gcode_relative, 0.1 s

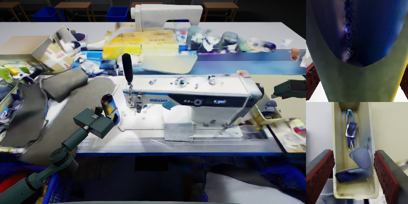R 612 -574 162, 46 -3 -89, -8 -100 -1, 38. L 586 209 99, 88 -45 -17, -46 -89 0, 55. Base. Camera 161 2 656, 64 0 -77, 1 -100 0

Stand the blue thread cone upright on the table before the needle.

T1 G91 G1 X0.0 Y0.0 Z0.0 A0.0 B0.0 C0.0 S37.9
T2 G91 G1 X0.2 Y0.9 Z0.3 A-0.2 B0.1 C0.2 S37.8
